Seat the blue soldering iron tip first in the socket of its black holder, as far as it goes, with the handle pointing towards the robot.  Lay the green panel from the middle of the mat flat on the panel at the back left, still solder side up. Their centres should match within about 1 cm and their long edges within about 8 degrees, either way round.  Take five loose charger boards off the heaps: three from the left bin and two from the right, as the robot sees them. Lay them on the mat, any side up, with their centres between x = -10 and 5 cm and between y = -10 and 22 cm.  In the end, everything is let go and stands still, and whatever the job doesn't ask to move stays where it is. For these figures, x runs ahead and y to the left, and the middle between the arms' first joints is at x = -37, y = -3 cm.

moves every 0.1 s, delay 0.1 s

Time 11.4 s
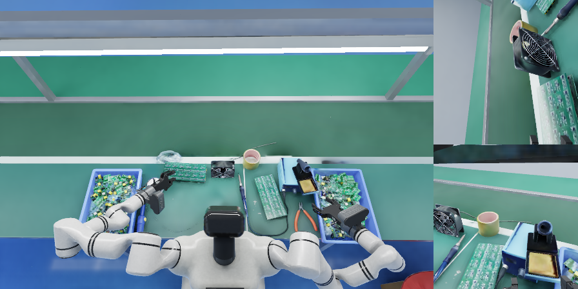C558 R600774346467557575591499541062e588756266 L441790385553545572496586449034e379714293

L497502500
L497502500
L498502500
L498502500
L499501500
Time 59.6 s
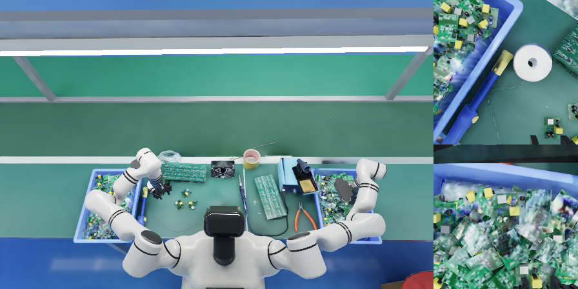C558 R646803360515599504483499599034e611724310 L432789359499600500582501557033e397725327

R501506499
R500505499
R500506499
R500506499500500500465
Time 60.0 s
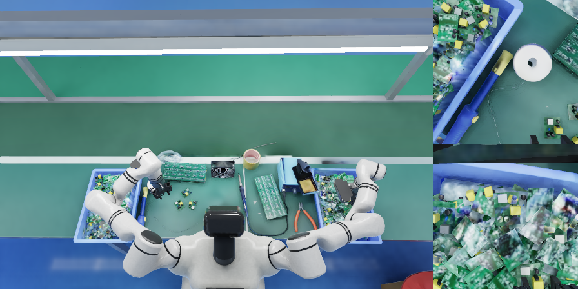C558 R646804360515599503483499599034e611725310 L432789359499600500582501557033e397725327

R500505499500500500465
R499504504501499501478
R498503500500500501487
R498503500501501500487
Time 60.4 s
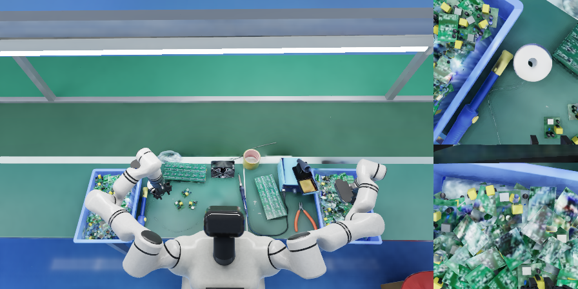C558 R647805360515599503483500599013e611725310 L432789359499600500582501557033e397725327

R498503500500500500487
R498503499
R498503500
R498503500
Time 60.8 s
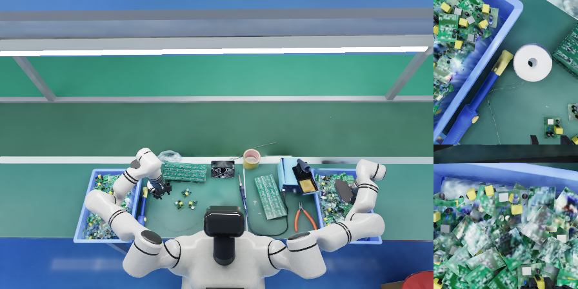C558 R647805360515599503483499599014e611725310 L432789359499600500582501557033e397725327

R498503500
R498503500
R498503500
R498503499
R498503499
R498503500
R498503500
R499503499
R498503499
R498503500
R498497499
R497491499
R497486499
R498485499
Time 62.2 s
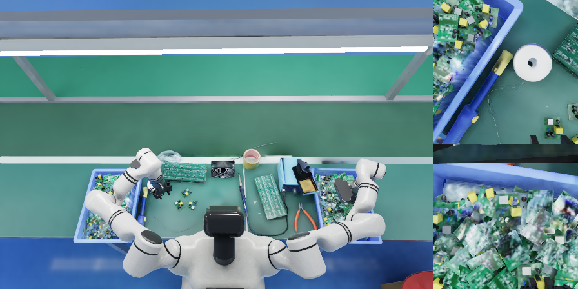C558 R646803360515599503483499599014e611724309 L432789359499600500582501557033e397725327

R498486498
R499487498
R495490497
R490492497
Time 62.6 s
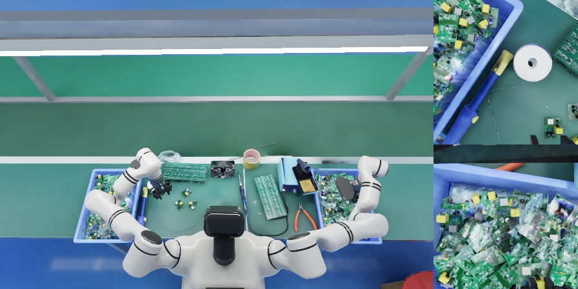C558 R644797360515599503483499599014e612722309 L432789359499600500582501557033e397725327

R488493496500499501490
R488493495
R488493496
R492496497
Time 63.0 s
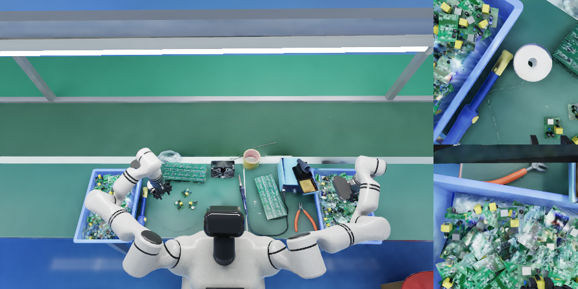C558 R639794359514599504482499598014e613722306 L432789359499600500582501557033e397725327

R492498496
R489499496500499501490
R486500496
R485500495
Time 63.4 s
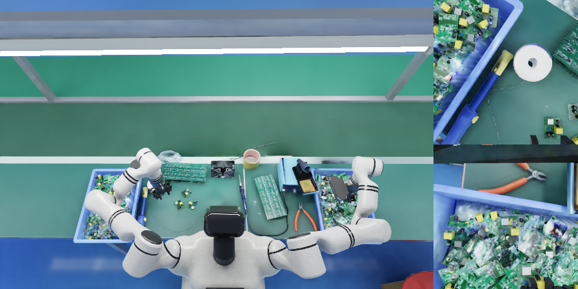C558 R635792358514599504481499598014e613723305 L432789359499600500582501557033e397725327

R486500495
R486501496499499501490
R486501496
R485500496
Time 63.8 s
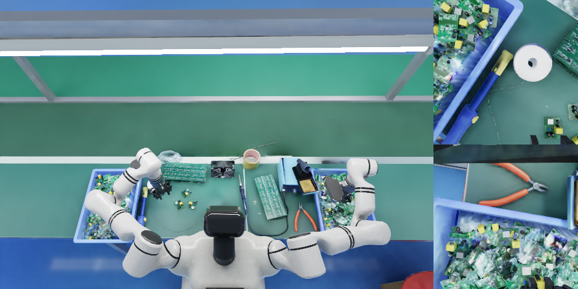C558 R630792357513599504480499598014e613724304 L432789359499600500582501557033e397725327

R485500495499499501490
R486500496
R486500496
R485500496500499500490
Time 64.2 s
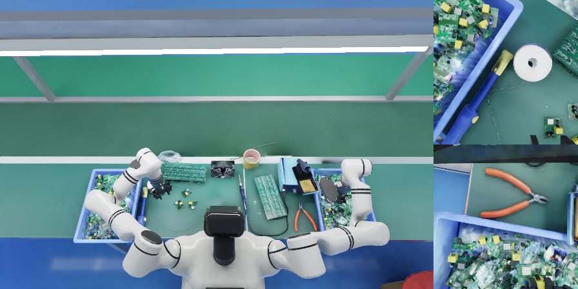C558 R624792356513599503479499598014e613726303 L432789359499600500582501557033e397725327

R485500496
R485500496500499501490
R486500496e502496497
R486500496499499501490e503495498
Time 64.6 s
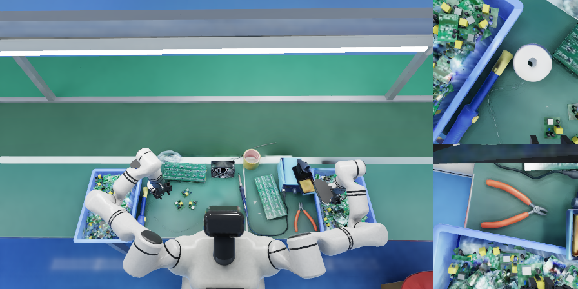C558 R618791355512599504478499598014e612727303 L432789359499600500582501557033e397725327

R488499497
R486499498
R484500499500498500490
R485500499
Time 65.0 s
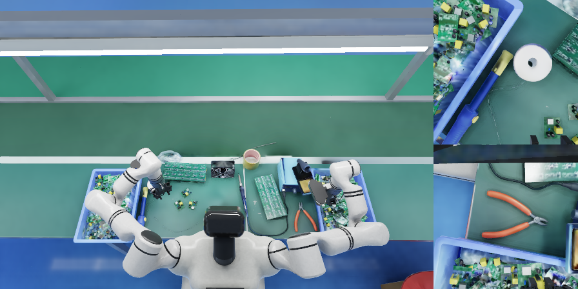C558 R613791354512599503477500597014e613726303 L432789359499600500582501557033e397725327

R485500499e502494500
R485500499500499501490e503492500
R486499500
R486500500
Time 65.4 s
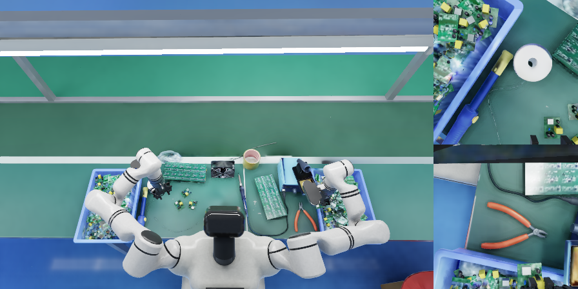C558 R607791353511599503476500597014e613725304 L432789359499600500582501557033e397725327

R485500500500498501490
R485500500e501494504
R485501500e501493505
R486500501
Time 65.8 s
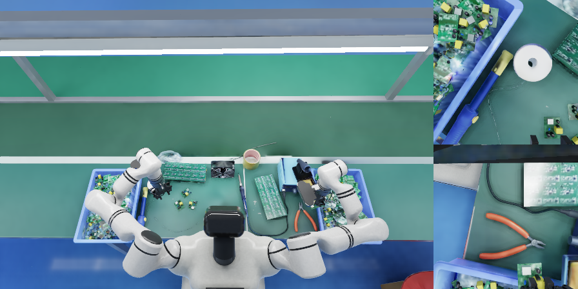C558 R601791353510599503475499597014e612725305 L432789359499600500582501557033e397725327

R485500501500498500490
R485501500
R485502500
R485502500499499501490e499494506
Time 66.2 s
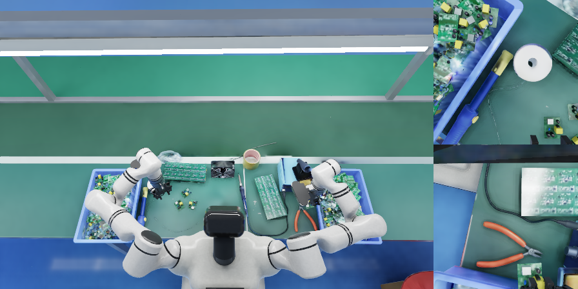C558 R595792353511599504473499596014e612724308 L432789359499600500582501557033e397725327

R485502501e500493506
R486501502
R486502501501498500490
R485503500
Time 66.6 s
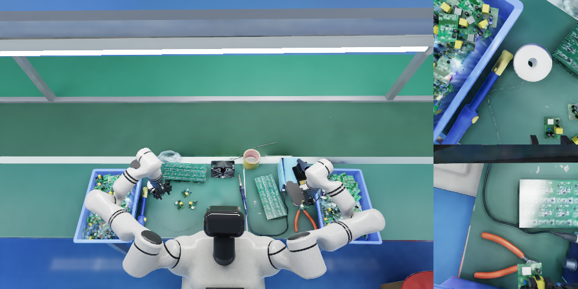C558 R589793354510599503473500596014e611723310 L432789359499600500582501557033e397725327

R486503500
R485503501500499501490e497497508
R485503501e498495508
R487502501500498500490
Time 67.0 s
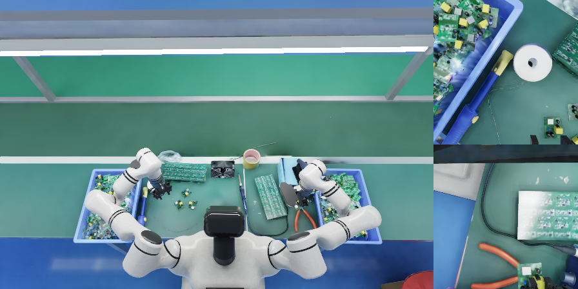C558 R583794353509600503472500596014e609724313 L432789359499600500582501557033e397725327

R486502501
R485503500
R485503501500499501490
R485503500
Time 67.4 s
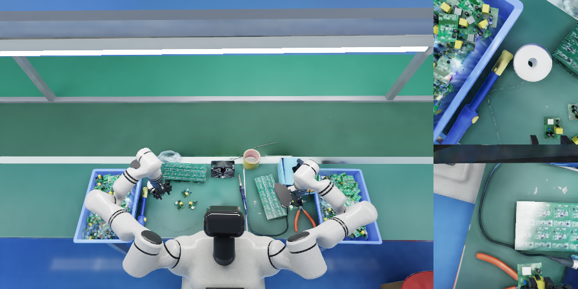C558 R578795353509600503470500595014e607725316 L432789359499600500582501557033e397725327

R486503500500499500490
R486503501e495498509
R485503502500498500490e495497509
R485502502
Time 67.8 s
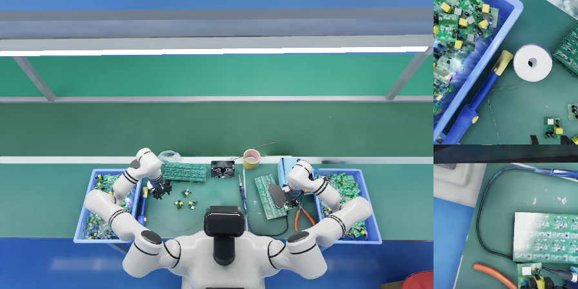C558 R572797353509600503469500595014e605726319 L432789359499600500582501557033e397725327

R485503501
R485503501
R485503502500498501490
R485503503
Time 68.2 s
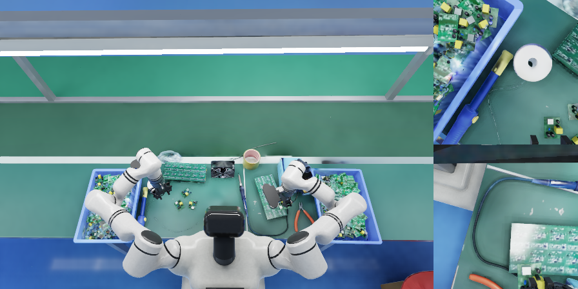C558 R567798354508600503468500595014e602726323 L432789359499600500582501557033e397725327

R485503503
R485503503
R486503503e493498509
R487503503500499500490e493497509
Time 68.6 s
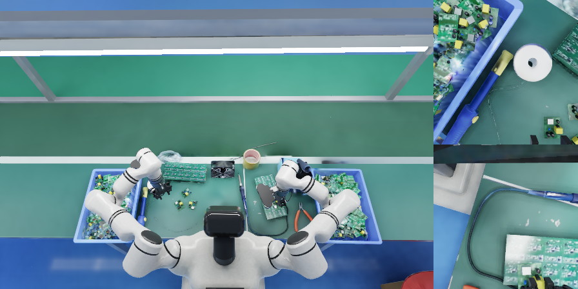C558 R561799355508600503467500594014e598728326 L432789359499600500582501557033e397725327

R486502505
R485502505500499501490
R484503505
R486503504
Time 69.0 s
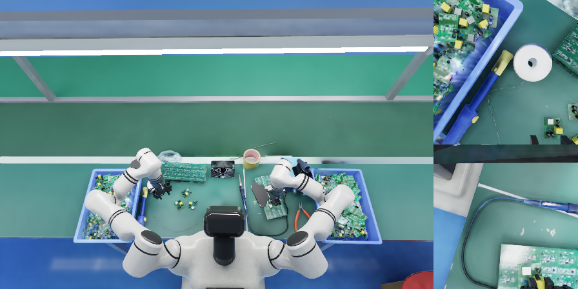C558 R555800356507600502466500594014e595727330 L432789359499600500582501557033e397725327

R486503505500499500490
R486502506
R485502507500499501490
R485503506
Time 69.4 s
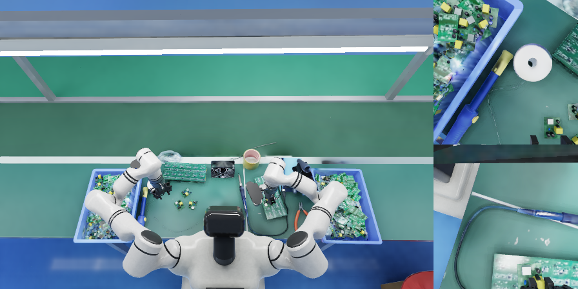C558 R550801358507600502465500594014e590728333 L432789359499600500582501557033e397725327

R486503506
R486503506500499500490
R486502506
R485502506501498500490
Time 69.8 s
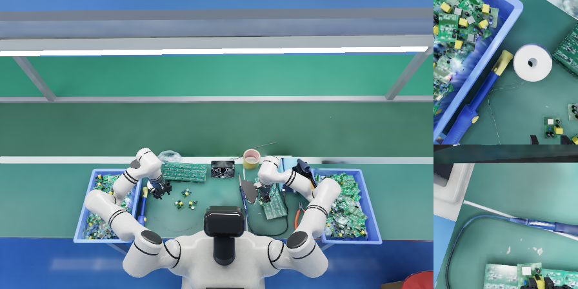C558 R545802361506600502464501593014e585729336 L432789359499600500582501557033e397725327

R485503507
R486503506
R487502506
R486502506500499501490
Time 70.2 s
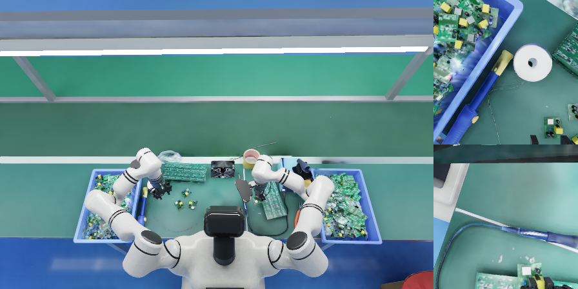C558 R540803363506600503463500593014e581729338 L432789359499600500582501557033e397725327

R485503506
R486503506
R486503506
R486502506
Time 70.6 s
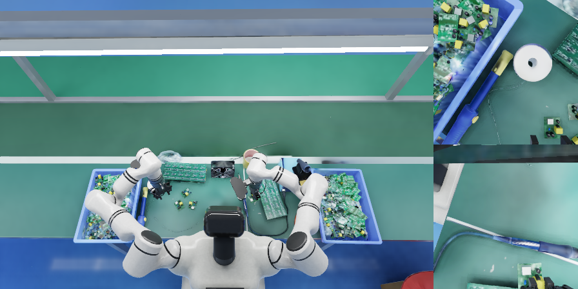C558 R534804365506600502463500593014e576729340 L432789359499600500582501557033e397725327

R486502506500498501490
R486503506
R486503506
R486503505
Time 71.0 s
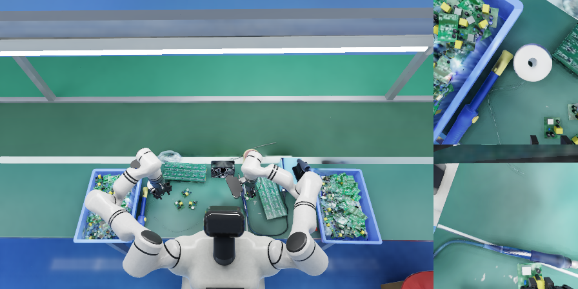C558 R529806368505600502462500592014e571729342 L432789359499600500582501557033e397725327

R486502505
R486503506
R485503506500498500490
R485503506
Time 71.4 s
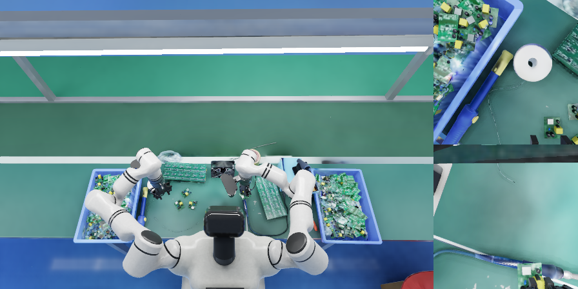C558 R524807370505600502461500592014e566729343 L432789359499600500582501557033e397725327

R486502505
R486502505
R486502506
R486503506500499501490
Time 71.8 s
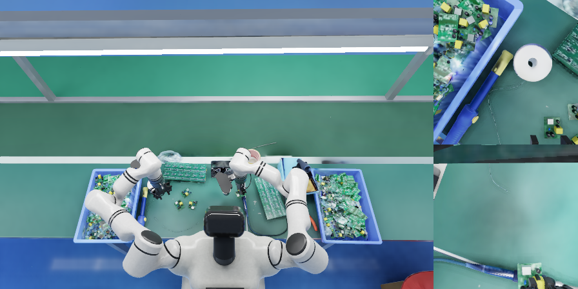C558 R519808372505600502460500592014e560728344 L432789359499600500582501557033e397725327

R486503506
R486502505
R485502505500498500490
R485503505
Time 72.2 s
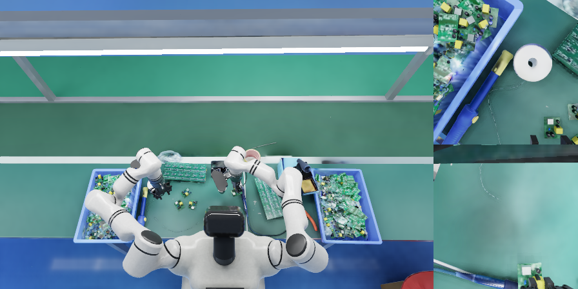C558 R514809375504600502460500591014e554727345 L432789359499600500582501557033e397725327

R484503505
R484502506
R485502505500499501490
R487506503
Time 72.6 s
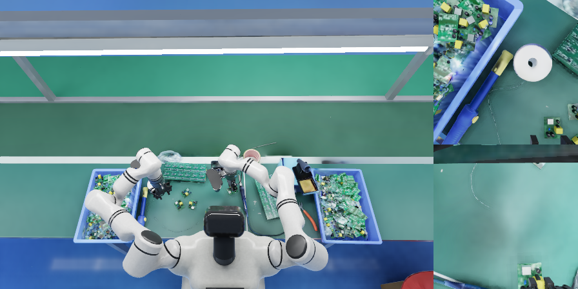C558 R509810378505600502459500591014e547726345 L432789359499600500582501557033e397725327

R489510502
R489511501
R491508501
R493508500
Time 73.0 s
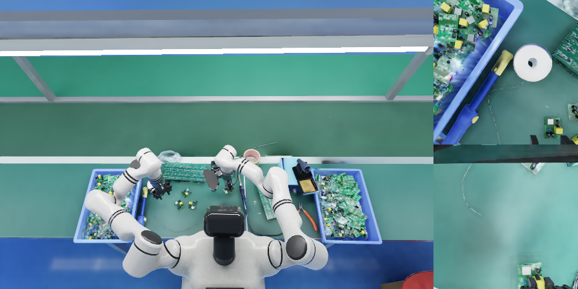C558 R505814379504600502458500591014e542726344 L432789359499600500582501557033e397725327

R495509500
R496510499
R498507499
R499503499500499500520
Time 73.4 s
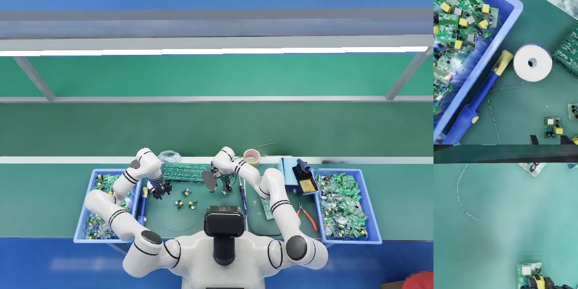C558 R503817379503600502458500591014e539727343 L432789359499600500582501557033e397725327

R500501500500499500520
R500501500500500500517
hold
hold
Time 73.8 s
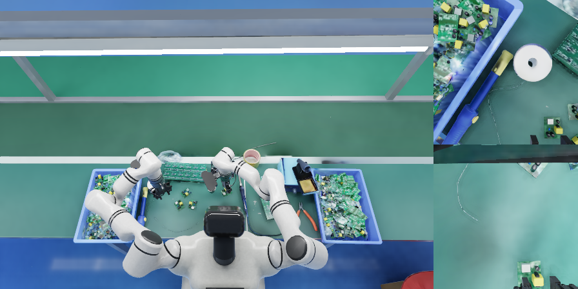C558 R503817379503600502458500591032e539727343 L432789359499600500582501557033e397725327

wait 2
R500494500
R500488500
R500484501
R499484501
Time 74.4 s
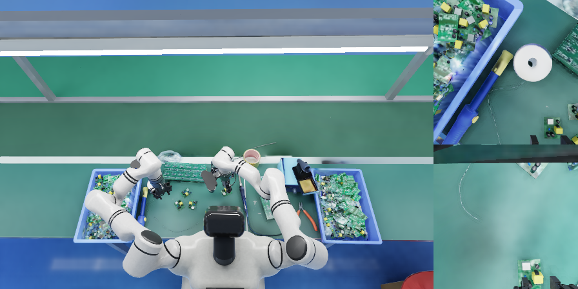C558 R503815379504600502458500591033e540726343 L432789359499600500582501557033e397725327

R499484500
R499487500e505489505
R500493500e503491504
R499496502
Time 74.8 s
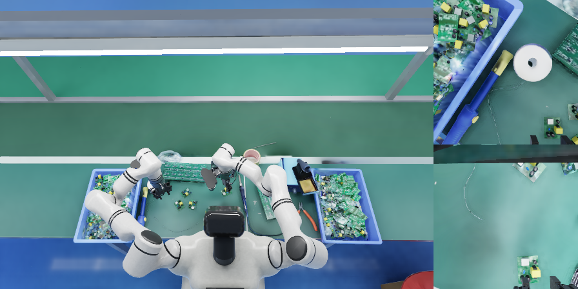C558 R503810378504600501458500591033e541723345 L432789359499600500582501557033e397725327

R499498501
hold
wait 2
R504496499
R509493498
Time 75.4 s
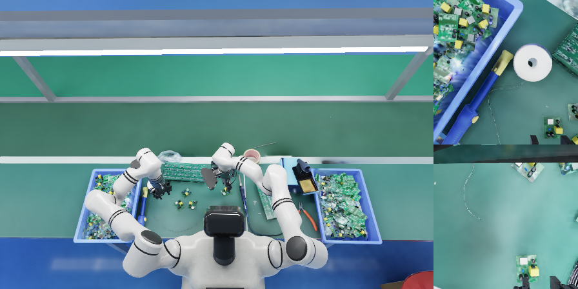C558 R503809379503600502458500591033e542722345 L432789359499600500582501557033e397725327

R515493497
R515493497
R514494498500502500500
R514494498
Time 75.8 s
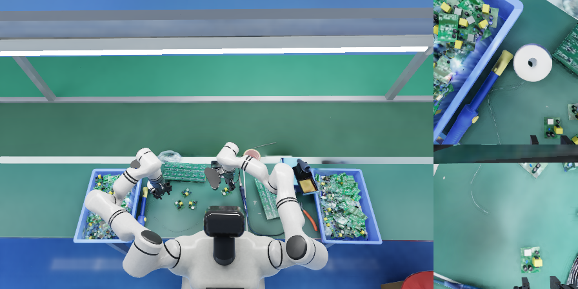C558 R507806378503600502457499591033e548722346 L432789359499600500582501557033e397725327

R514493497
R514492497
R513492498499501501500
R513493498
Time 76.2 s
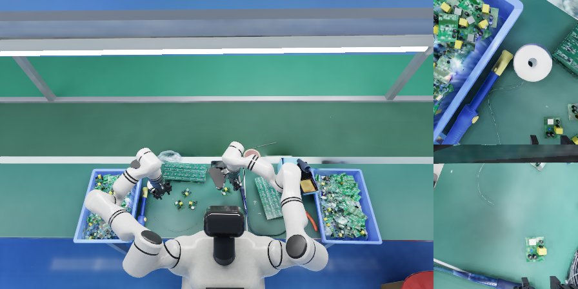C558 R512803377503600502458499591033e554721347 L432789359499600500582501557033e397725327

R513494497
R513493497500502500500
R513493497
R513493497
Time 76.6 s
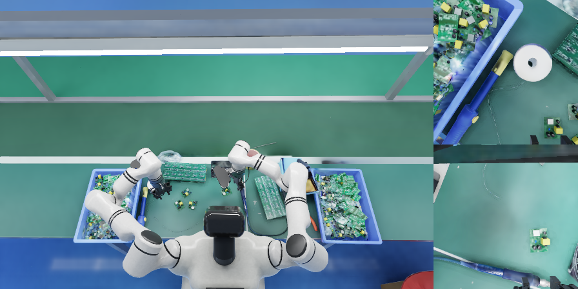C558 R517800375502600502459499591033e559721347 L432789359499600500582501557033e397725327

R513493497
R513493497
R514494497499502501500
R514495496
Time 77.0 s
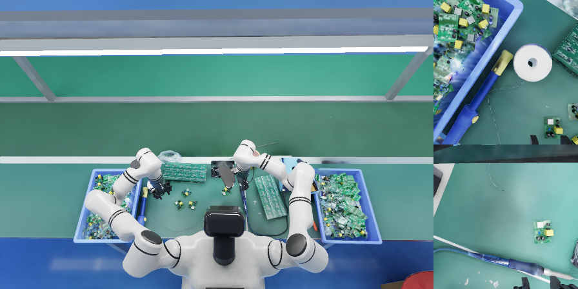C558 R521797374502600502460499591033e564720346 L432789359499600500582501557033e397725327

R515495496
R513495496
R513495496
R514496495500502500500
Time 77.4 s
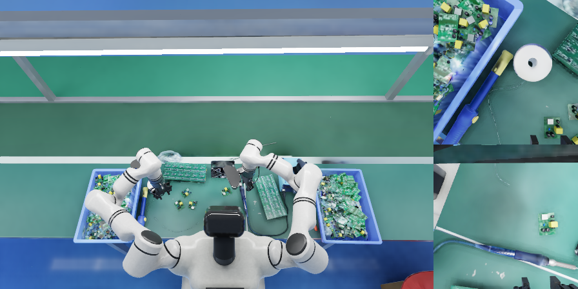C558 R526795373502600502460499592033e570719345 L432789359499600500582501557033e397725327

R515497494
R515497494
R513497495
R514498495500502501500
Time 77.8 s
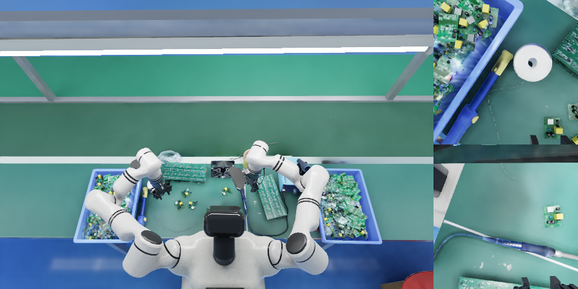C558 R532793371502600502461499592033e575719344 L432789359499600500582501557033e397725327

R514499494
R515499493
R514499493
R514499494
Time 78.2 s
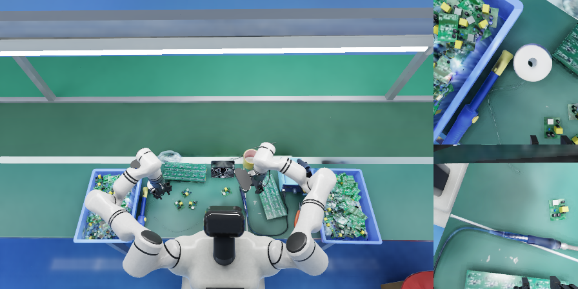C558 R537792368501600502462498593033e581719342 L432789359499600500582501557033e397725327

R514500494499502500500
R514500493
R514500493
R514501493
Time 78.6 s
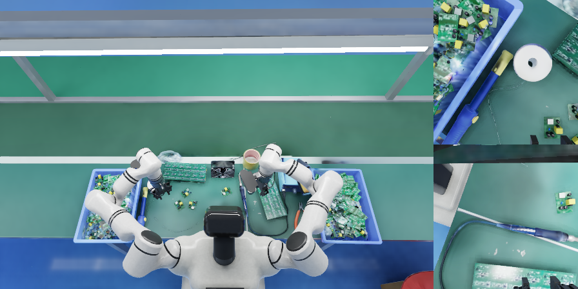C558 R542792366501600501463499593033e586720339 L432789359499600500582501557033e397725327

R514501493
R514500493500501501500
R514500493
R514501493499502500500
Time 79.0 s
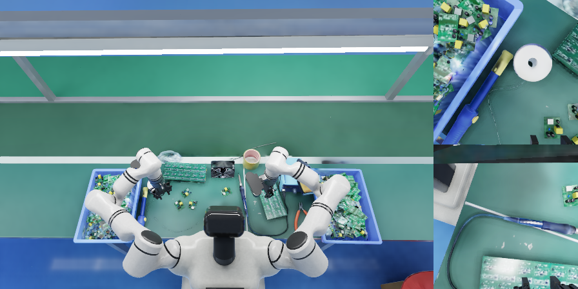C558 R547792363500600502464499593033e591720336 L432789359499600500582501557033e397725327

R514500493
R513500493
R514500493
R514500493500501501500
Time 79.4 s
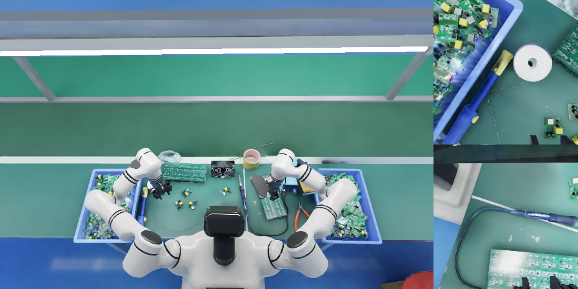C558 R552792360500600501465499594033e595720332 L432789359499600500582501557033e397725327

R514500494
R514501493
R513501494500502500500
R514501495
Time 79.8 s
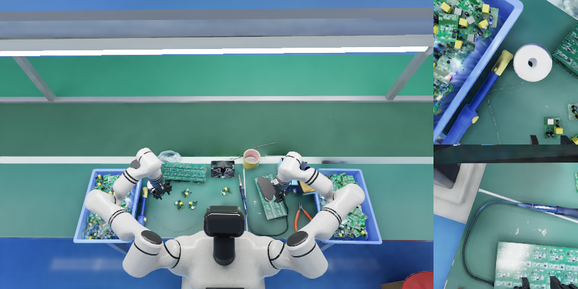C558 R557792358499600501466499594033e600720328 L432789359499600500582501557033e397725327

R514500495
R515500495
R515500495500501501500
R513500495
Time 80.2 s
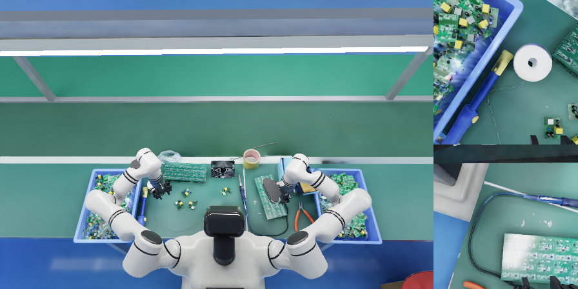C558 R563792356499600501466499594033e604719324 L432789359499600500582501557033e397725327

R514500496499502500500e507503490
R514500497e506503490
R516501497
R516501497
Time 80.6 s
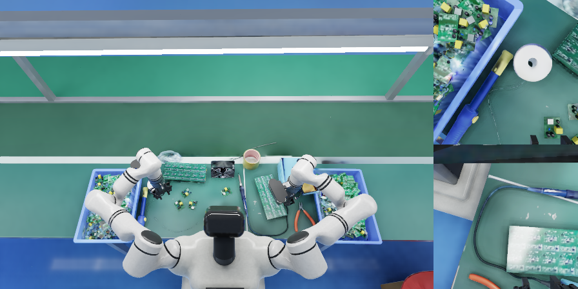C558 R568792355499600501467499594033e607719319 L432789359499600500582501557033e397725327

R514501497500502501500
R514500498
R516500499
R516500499
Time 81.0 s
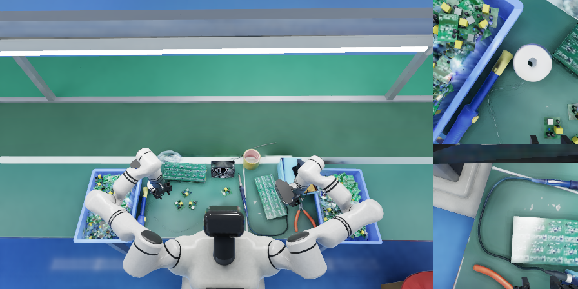C558 R574792354498600501468499595033e610719315 L432789359499600500582501557033e397725327

R516501499500502500500
R514501499
R514500499500502500500
R515500499
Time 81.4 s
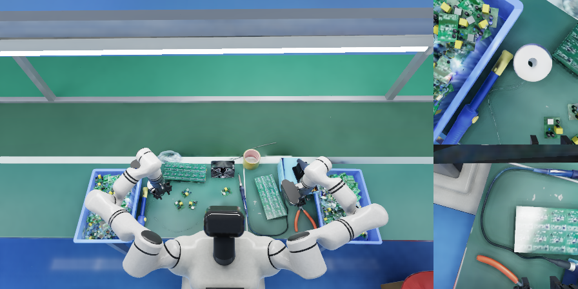C558 R580792354498600501469499595033e612718311 L432789359499600500582501557033e397725327

R516500499499502501500
R516500499
R514500500
R514501499
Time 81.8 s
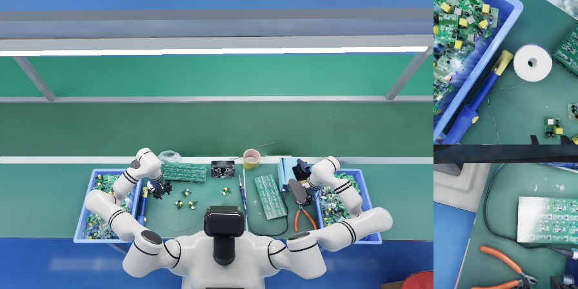C558 R586792354497600500470499595033e614717308 L432789359499600500582501557033e397725327

R515501499500502500500
R516501499
R515500499
R514500499500502501500
